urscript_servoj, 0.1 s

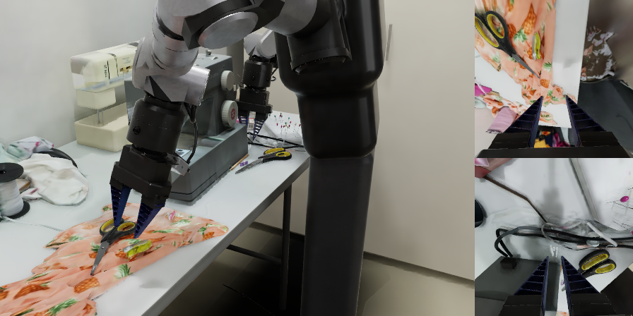R joints -43 -94 74 -117 101 -38 -140, 252 -335 38, 8 11 -99, -100 2 -8, 28. L joints -81 100 -104 -136 53 61 128, 281 393 121, 21 22 -95, -93 34 -13, 49. Camera -129 1082 586, 26 -88 -39, -96 -28 0
servoj([-0.7522, -1.6447, 1.2901, -2.0460, 1.7698, -0.6710, -2.4515]) # right
rq_move(187) # right
servoj([-1.4185, 1.7521, -1.8066, -2.3715, 0.9227, 1.0706, 2.2328]) # left
rq_move(134) # left

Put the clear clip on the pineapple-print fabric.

servoj([-0.7583, -1.5984, 1.2951, -1.9993, 1.7683, -0.6916, -2.4520]) # right
rq_move(188) # right
rq_move(131) # left
